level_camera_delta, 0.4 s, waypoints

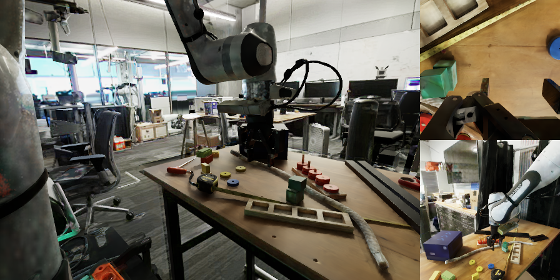R 133 196 581, 2 100 -2, -64 3 76, 61. Camera 280, -1 22 98, 100 3 0

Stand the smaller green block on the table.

R576493425502486503499
